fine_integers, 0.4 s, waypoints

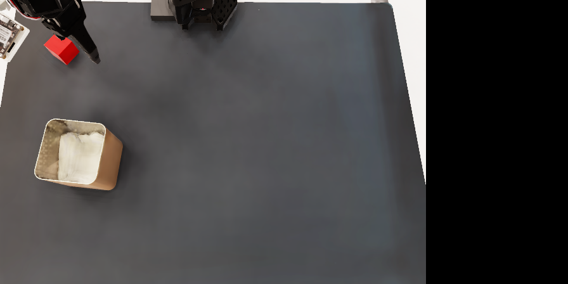R 185 75 62, 12 3 -99, 84 -54 9, 50. Camera -2 314 439, -3 -24 -97, -100 1 3
18505,7470,6190,27181,14939,1903,5035

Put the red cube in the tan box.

21034,6093,6323,27638,14149,1358,5048
